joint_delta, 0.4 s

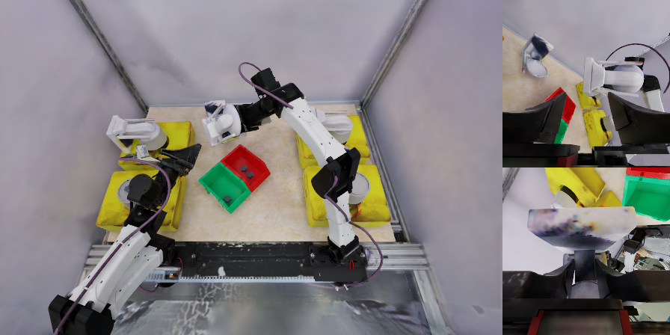R joints 32 123 133 -63 -38 100, 365 81 298, 6 78 -62, -79 -34 -51, 41. L joints -17 37 22 22 0 -56, 284 185 280, 95 -30 12, -26 -51 82, 82. Camera -111 -23 857, 49 3 -87, 0 -100 -3

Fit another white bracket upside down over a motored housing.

R506520505515445525459 L497503504531481490501
